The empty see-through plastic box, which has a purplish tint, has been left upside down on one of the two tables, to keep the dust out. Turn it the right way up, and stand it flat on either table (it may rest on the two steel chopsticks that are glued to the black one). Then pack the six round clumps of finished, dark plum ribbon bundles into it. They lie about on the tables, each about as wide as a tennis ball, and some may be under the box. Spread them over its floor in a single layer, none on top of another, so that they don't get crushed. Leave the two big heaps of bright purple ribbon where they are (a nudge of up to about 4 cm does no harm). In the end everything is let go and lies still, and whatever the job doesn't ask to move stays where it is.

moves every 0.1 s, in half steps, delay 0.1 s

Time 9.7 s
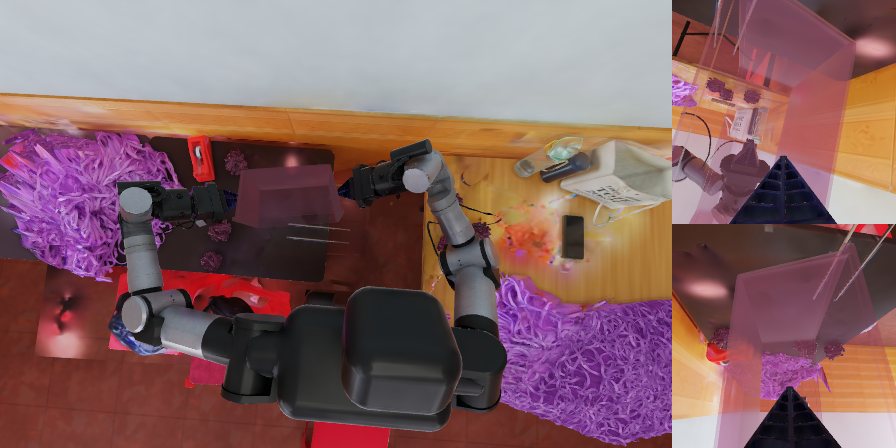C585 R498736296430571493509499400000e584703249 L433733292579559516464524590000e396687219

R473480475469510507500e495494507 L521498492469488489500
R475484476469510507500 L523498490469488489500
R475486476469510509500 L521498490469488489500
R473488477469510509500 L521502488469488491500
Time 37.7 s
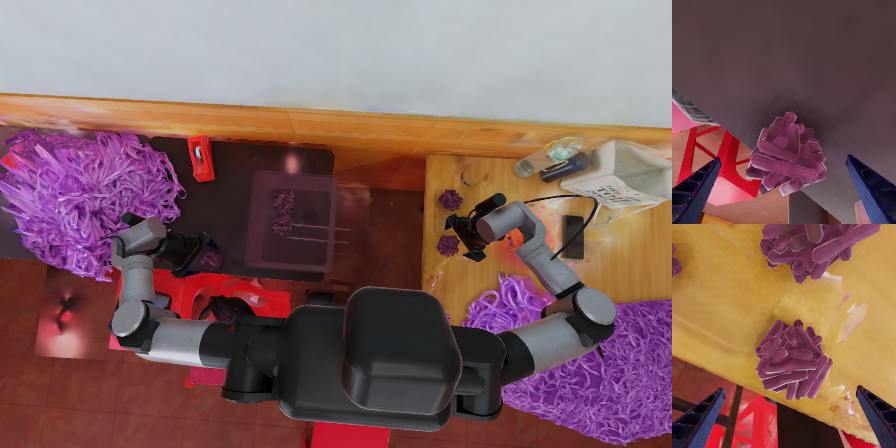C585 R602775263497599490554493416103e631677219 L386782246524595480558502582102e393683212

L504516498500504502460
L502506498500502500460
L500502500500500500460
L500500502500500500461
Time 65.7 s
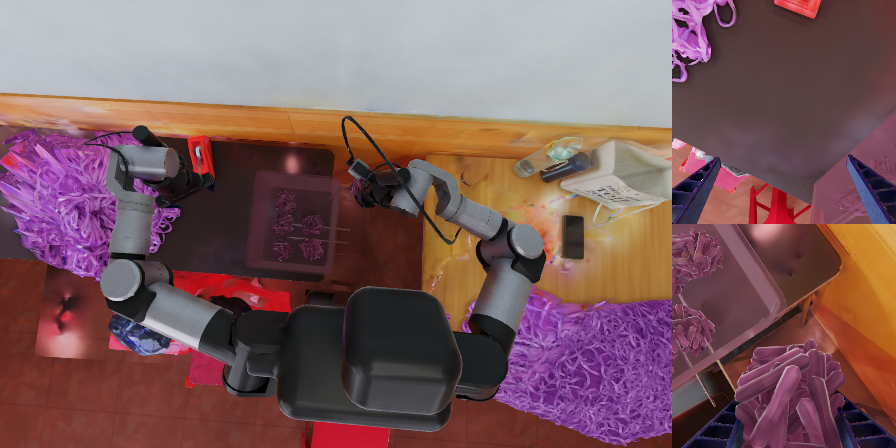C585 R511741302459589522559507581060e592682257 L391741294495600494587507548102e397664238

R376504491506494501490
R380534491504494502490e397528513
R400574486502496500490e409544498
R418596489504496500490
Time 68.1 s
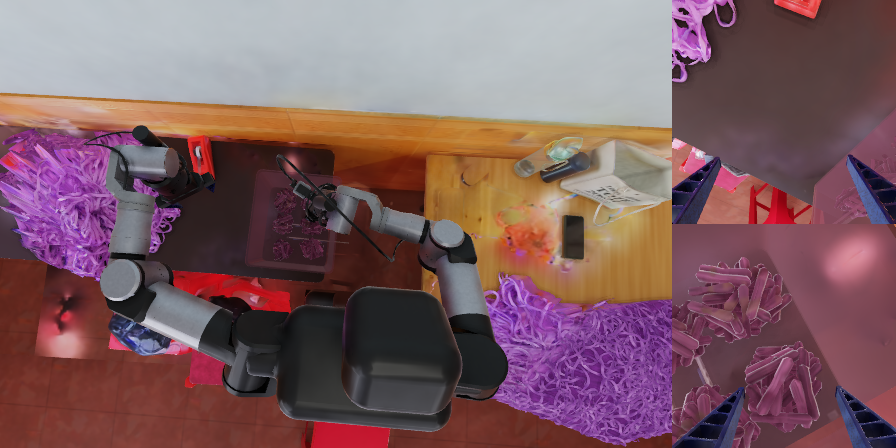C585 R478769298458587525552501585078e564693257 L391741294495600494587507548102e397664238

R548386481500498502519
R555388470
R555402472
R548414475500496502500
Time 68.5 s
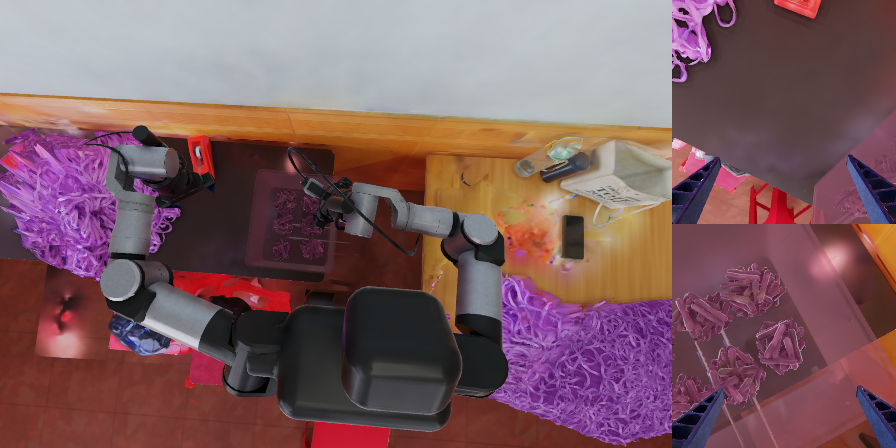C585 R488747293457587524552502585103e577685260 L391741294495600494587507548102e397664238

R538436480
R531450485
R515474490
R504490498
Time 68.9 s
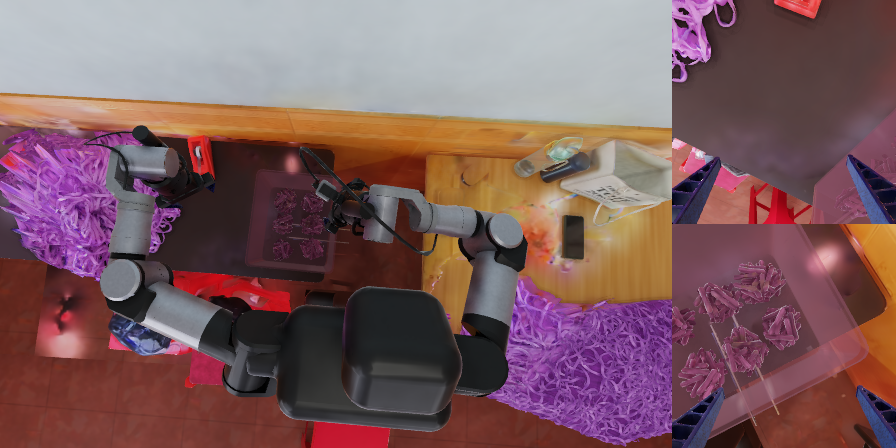C585 R496735290457587524551502586103e586679261 L391741294495600494587507548102e397664238

hold
hold
hold
hold
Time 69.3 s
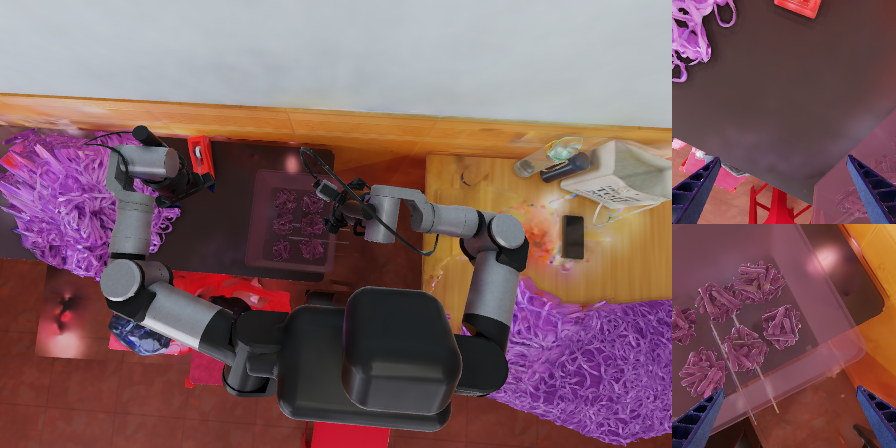C585 R496734290457587524551502586103e586679261 L391741294495600494587507548102e397664238

hold
hold
hold
hold
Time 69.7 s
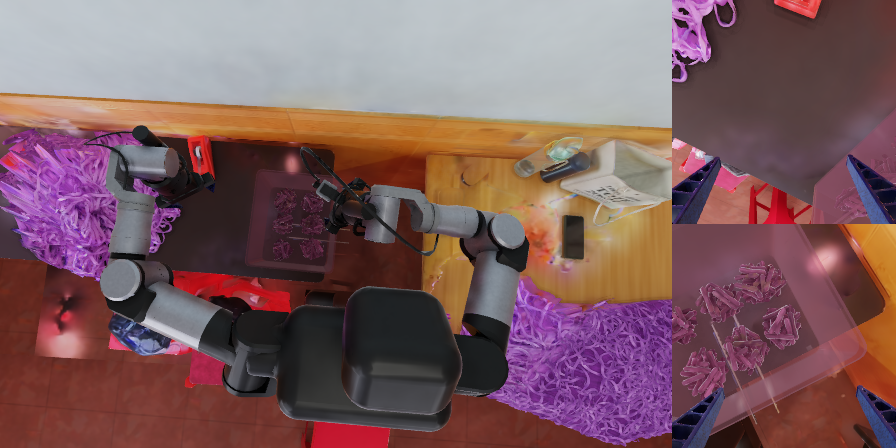C585 R496734289456587524551502586103e586679261 L391741294495600494587507548102e397664238

hold
hold
hold
hold
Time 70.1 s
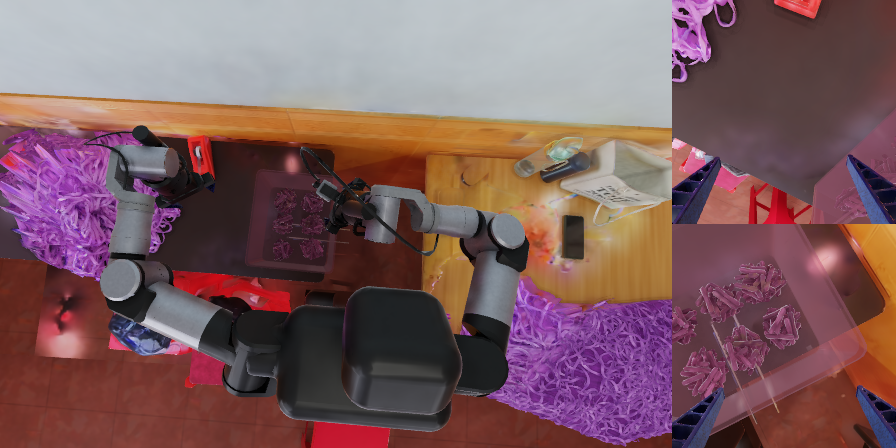C585 R496734289456587524551502586103e586679261 L391741294495600494587507548102e397664238

done
